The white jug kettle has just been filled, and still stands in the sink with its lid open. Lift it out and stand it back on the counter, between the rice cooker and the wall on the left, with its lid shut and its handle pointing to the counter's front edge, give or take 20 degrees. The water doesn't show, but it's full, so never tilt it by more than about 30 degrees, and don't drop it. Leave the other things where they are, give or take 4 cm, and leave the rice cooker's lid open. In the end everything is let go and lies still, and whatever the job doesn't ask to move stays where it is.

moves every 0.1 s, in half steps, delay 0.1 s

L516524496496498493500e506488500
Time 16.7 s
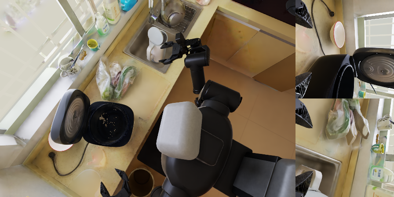C575 R519720388419557514516498599093e588716305 L446721207434527570573500568093e569672144

L564582486487492472500e524454498
L630644469477486448500e541412500
L690666452469482434500e547382505
L718648441464482433500e542372510
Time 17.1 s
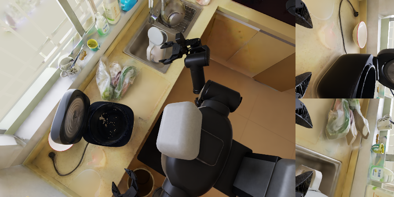C575 R519720388419557514516498599093e588716305 L463741202438551560567492574093e573662144

L706606442467486442500e528384514
L643556460479492464500e515420511
L563518486492496485500e505464505
L516502498
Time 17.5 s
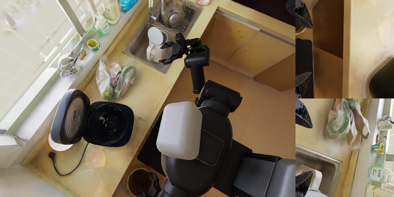C575 R519720388419557514516498599093e588716305 L496760192455578543556487582093e578643146

hold
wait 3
R501498510500504502500
R503496522500508506500
R505496528500510508494e516496504
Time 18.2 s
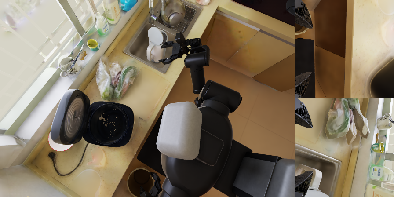C575 R519720390418556515517498599093e588716305 L497760192456579543556487582093e578642146

R505496528500510508494e526496504
R508500525501510504493
R506500525501510506495
R504498516500506506500e517496502
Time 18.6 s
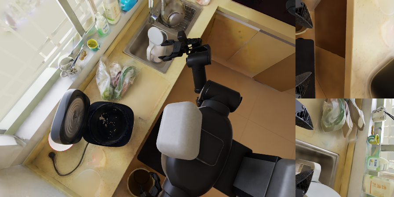C575 R520719395417551522524498597086e590716306 L497760192456579543556487582093e578642146

R504498516499506504500e526494506
R509500518500508502500
R504498516501506504500
R502498516499506504494
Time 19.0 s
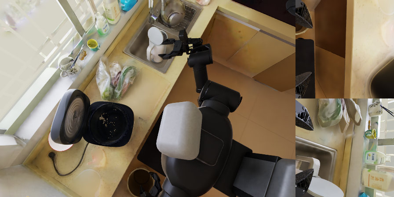C575 R521719398416548526529499596085e592715306 L497760192456579543556487582093e578642146

R502498516501506504494e519496503
R502498516501506506495e526494504
R507502511
R505500511500504502500
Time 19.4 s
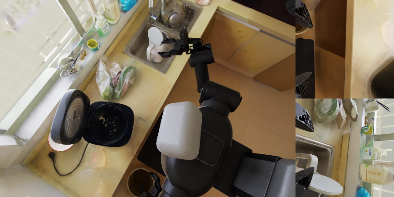C575 R521718401416545529532500595079e594715306 L497760192456579543556487582093e578642146

R503498512
R501498510501504504500e515496502
R501498510501506504500e521494503
R506502509
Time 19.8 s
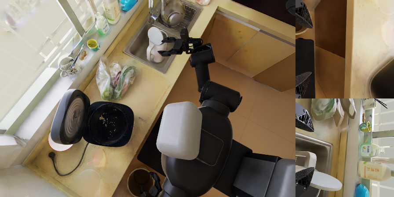C575 R521718404416543532535500594079e595714307 L497760192456579543556487582093e578642146

R504500507500502500500
R502500508500502502495
R502498510501504504495
R501498510e517494504
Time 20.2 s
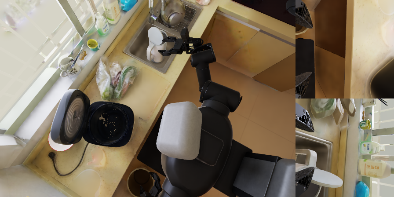C575 R522718405416543534537500593077e597714307 L497760192456579543556487582093e578642146

R501498510499504502500e524492506
R506502509500504500500
R502502508
R501502504
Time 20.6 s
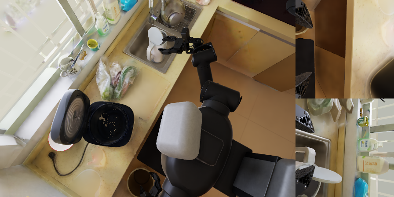C575 R522717407416541536540500592074e599713307 L497760192456579543556487582093e578642146

hold
hold
hold
R491498506500502502490
R483496513500502502490
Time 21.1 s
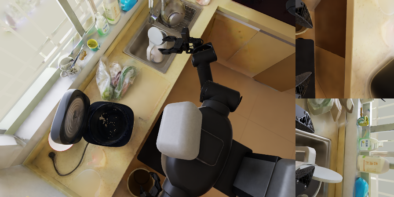C575 R522718408416541536540500592073e599713308 L497760192456579543556487582093e578642146

R474498513500500500483
R472500513500500500488e504494524
R475498515500500500483e506492523
R479504516500500498488
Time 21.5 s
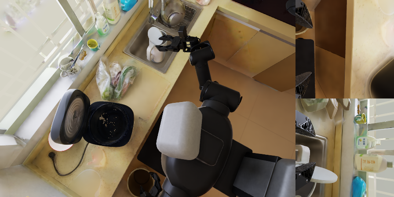C575 R518717411416540538541500591056e597713311 L497760192456579543556487582093e578642146

R483502521500500498486
R485500524500500500491
R494500526500502500491
R499504527500500500495e506490525
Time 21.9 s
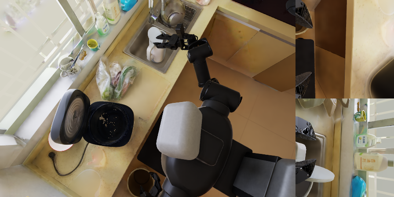C575 R515717415417540538541501591041e596712315 L497760192456579543556487582093e578642146

R503504528e513488526
R509506527
R510508524
R511504526
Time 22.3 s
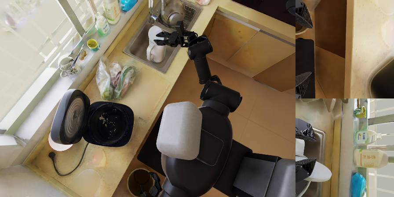C575 R515718421417540538541500591038e597710320 L497760192456579543556487582093e578642146

R511504526
R511506526
R510508524
R512510524
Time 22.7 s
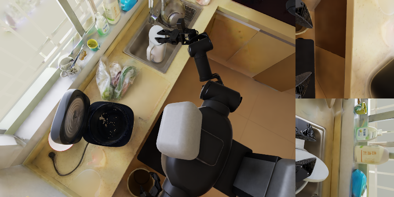C575 R517719426417540538541500591038e597709323 L497760192456579543556487582093e578642146

R512512524
R512514522
R509516520
R509518520
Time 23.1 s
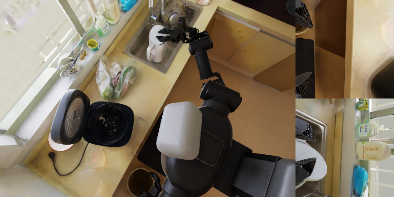C575 R520721430417540538541500591038e597707326 L497760192456579543556487582093e578642146

R509520518
R510522516
R508522515
R508524515
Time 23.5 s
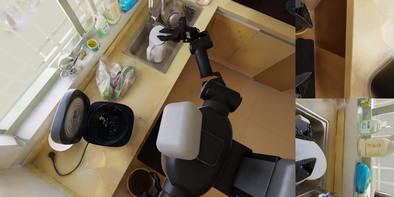C575 R522725434417540538541500591038e597707327 L497760192456579543556487582093e578642146

R505524513
R507526511
R504528507
R503530505
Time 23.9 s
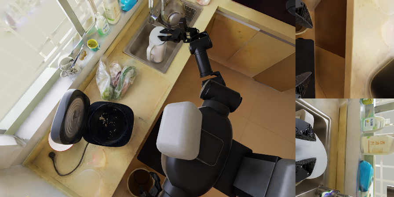C575 R523730437416540538541500591038e597706329 L497760192456579543556487582093e578642146

R501530504
R503530503
R500528502
R500528500
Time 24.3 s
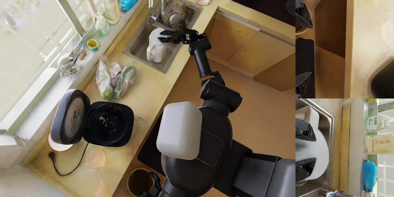C575 R524735438416540538541500591038e596706329 L497760192456579543556487582093e578642146

R500524498
R500522498
R498520499
R498518499
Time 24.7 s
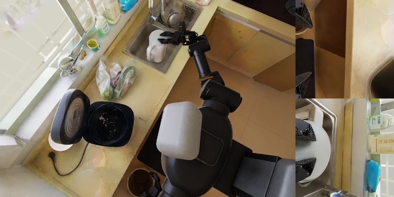C575 R524739438416540538541500591038e595706329 L497760192456579543556487582093e578642146

R499512496
R499510496
R499498494
R498486492
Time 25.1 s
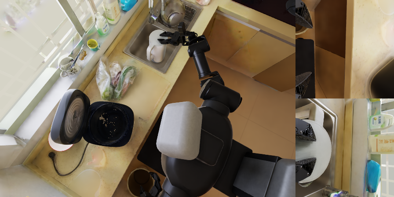C575 R524740438416540538541500591038e595706329 L497760192456579543556487582093e578642146

R498476490
R498474492
R498476492
R499474490
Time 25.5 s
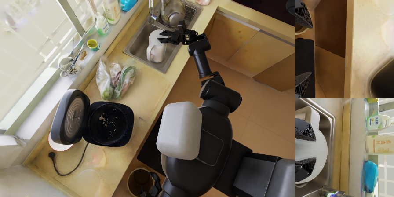C575 R523735437417540538541500591038e596706329 L497760192456579543556487582093e578642146

R500486492
R501498496
R501506496
R501504496
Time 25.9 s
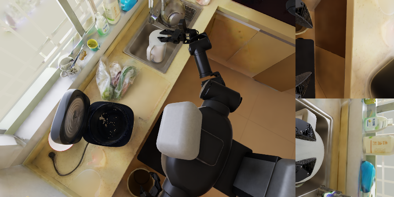C575 R523732437417540538541500591038e596706328 L497760192456579543556487582093e578642146

R501504496
R500504498
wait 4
R500500498e503502497
R496500493504504499500e514502488
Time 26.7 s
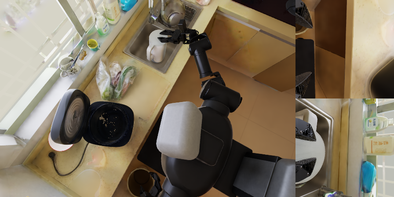C575 R523732436417540538541500591038e597706328 L497760192456579543556487582093e578642146

R490504486508508498500e527504477
R484510471508508498500e539504465
R481512457508508498500e547500459
R480514443506510500500e556498453
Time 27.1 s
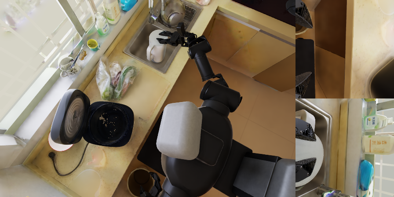C575 R521732434419538545547495588038e602707323 L497760192456579543556487582093e578642146

R480520429504510501500e559494448
R483526418498510500500e561488448
R487526415494512501500e558484450
R493526415492512502500e552482454
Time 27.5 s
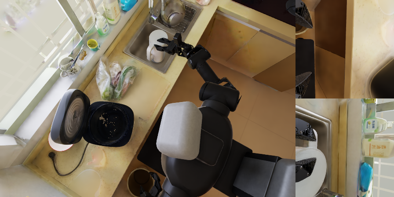C575 R517734421423535553555495583038e613705314 L497760192456579543556487582093e578642146

R499524422492510502500e546482460
R501520438492508502500e536484470
R502514460494504501500e522488482
R501508481e508496492
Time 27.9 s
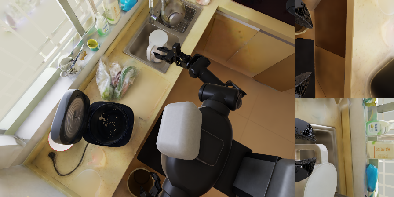C575 R517738408426537557561500579038e621702307 L497760192456579543556487582093e578642146

R501502496
hold
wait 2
R497512503
R493522504
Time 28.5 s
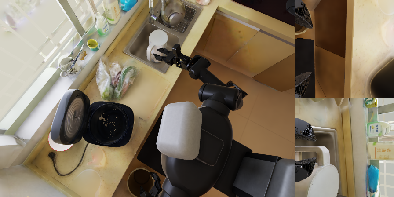C575 R517739406427537557561501579038e622702306 L497760192456579543556487582093e578642146

R491526504
R489526505
R487526507
R487526505
